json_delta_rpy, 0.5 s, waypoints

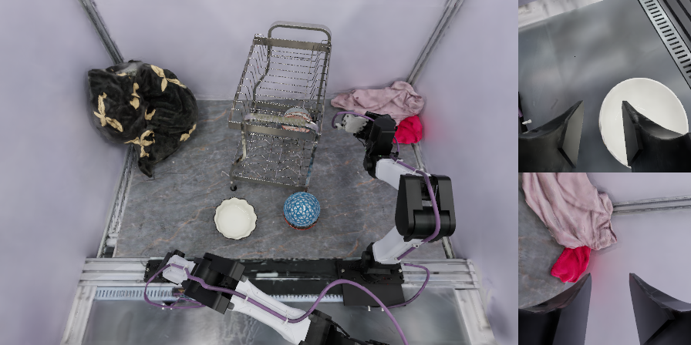R 472 -385 180, 94 -21 -27, 21 -27 94, 40. L -246 -281 137, -30 -88 -37, -94 34 -3, 40. Camera -168 16 955, 49 3 -87, 1 -100 -3

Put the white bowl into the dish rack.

{"right": {"position": {"x": 0.4, "y": 0.0, "z": 1.0}, "rotation": {"roll": 0.0, "pitch": -0.2, "yaw": 0.0}}, "left": {"position": {"x": -1.7, "y": -9.4, "z": -23.1}, "rotation": {"roll": -1.6, "pitch": 0.8, "yaw": -0.1}, "grip": 0.45}}
